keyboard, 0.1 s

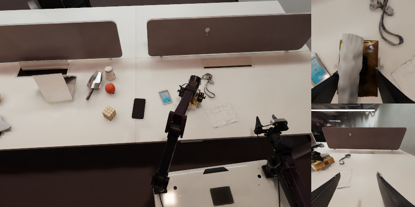R 598 975 509, -10 2 99, 100 1 10, 88. L 225 1078 723, 16 88 44, 94 0 -34, 76. Camera 1149, 0 85 53, 100 0 0

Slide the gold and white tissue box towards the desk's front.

L> a6 s12 k1 q1 x1
